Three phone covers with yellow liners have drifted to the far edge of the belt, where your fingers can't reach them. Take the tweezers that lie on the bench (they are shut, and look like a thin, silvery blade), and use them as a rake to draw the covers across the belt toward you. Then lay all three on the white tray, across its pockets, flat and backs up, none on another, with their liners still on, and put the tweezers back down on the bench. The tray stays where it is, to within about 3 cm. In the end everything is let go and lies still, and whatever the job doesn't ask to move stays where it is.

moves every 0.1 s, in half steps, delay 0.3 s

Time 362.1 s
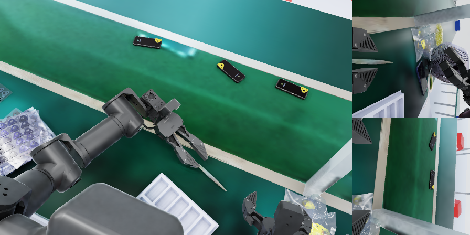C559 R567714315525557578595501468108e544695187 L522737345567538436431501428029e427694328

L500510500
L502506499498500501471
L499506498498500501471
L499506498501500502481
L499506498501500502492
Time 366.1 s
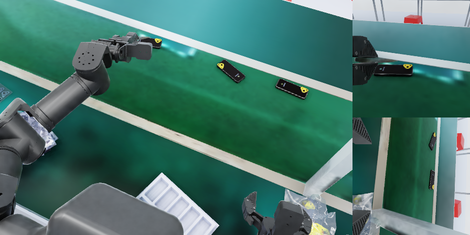C559 R567714315525557578595501468108e544695187 L465721466517556581490583445009e408677341

L503494518493498503492
L508486508493500505492
L508486503493500505492
L508486503494500502492
L508486503
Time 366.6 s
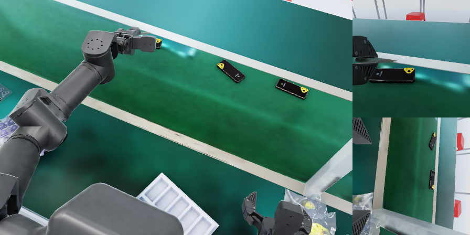C559 R567714315525557578595501468108e544695187 L466724473514560579488580441009e421671346

L507488501
L507490501
L507492501
L505494502
L505492502
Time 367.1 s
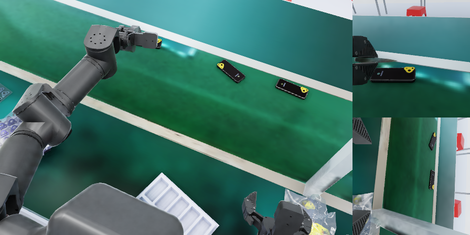C559 R567714315525557578595501468108e544695187 L466723473513562577486578439009e424668347

L504494500
L504496500
hold
hold
hold
hold
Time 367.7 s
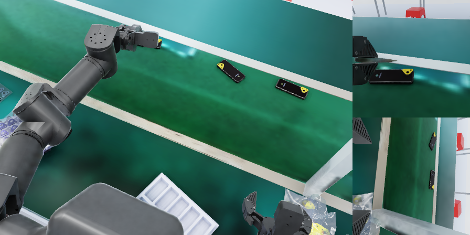C559 R567714315525557578595501468108e544695187 L467722473514562577487578439009e424668347

L501514493
L505528487504498498492
L502536484
L500534485
L496510486493500505492
L497498482489498509492
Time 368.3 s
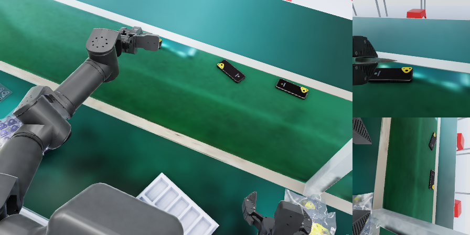C559 R567714315525557578595501468108e544695187 L468726471514561578488579441009e423670346

L500484480485500511492
L500480476482500514492
L499478472481500517492
L503478466479502518492
L503480457477502518492
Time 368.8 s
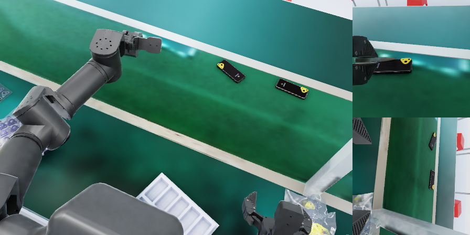C559 R567714315525557578595501468108e544695187 L467726466507571570482570431009e423669346

L502482454477500518492
L500486445477500518492
L499488437477500518492
L492494425486502513492
L484498418493502505492
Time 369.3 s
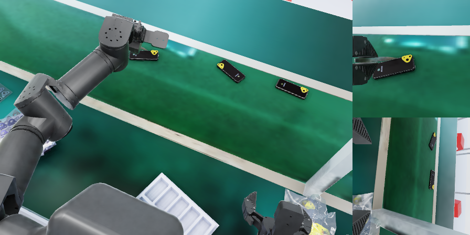C559 R567714315525557578595501468108e544695187 L467722454494585553472550418009e423665348

L479510407
L484512398
L484510398
L486508402
L489506429
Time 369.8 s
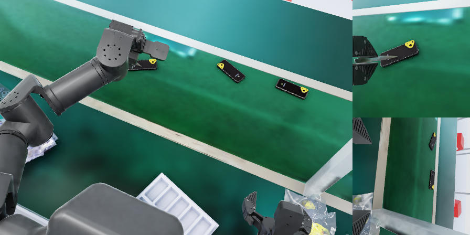C559 R567714315525557578595501468108e544695187 L462720432490588547470542415009e410669346

L493508453
L496490480
L499474498
L502462510
L501460513
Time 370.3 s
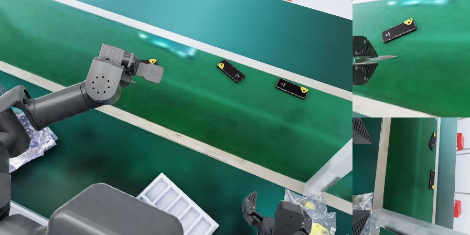C559 R567714315525557578595501468108e544695187 L459720416490588546469541415009e399672342

L500476509
L501490506e499486507
Le498488505
L496498502
hold
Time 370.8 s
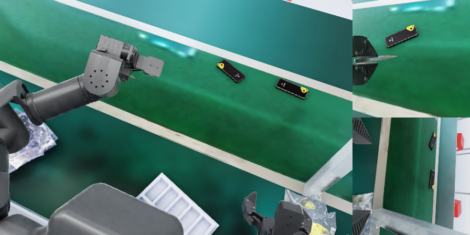C559 R567714315525557578595501468108e544695187 L460714418490588546469542415009e399669343

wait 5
L501492502
L502484504502498499492
L508486523512494493492
L514496537522490486492
L520512552528484479492
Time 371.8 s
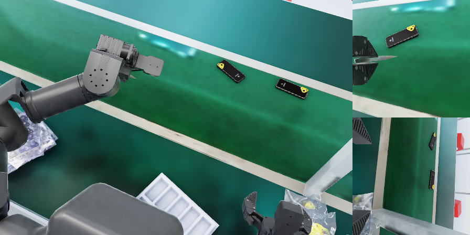C559 R567714315525557578595501468108e544695187 L459712418490588547469542415009e399669343

L525518563531482476492e528536488
L517528565520488485492e533526495
L510532563508494492492
L503528562503496497492
L500526556
